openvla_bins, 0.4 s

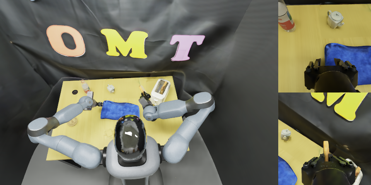R 32 -5 1348, -13 -49 86, 82 -54 -18, 11. L -353 113 1474, 12 15 98, 99 1 -13, 46. Camera 1406, 0 -53 -85

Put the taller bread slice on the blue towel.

102 173 152 170 135 55 20 128 128 128 128 128 128 115
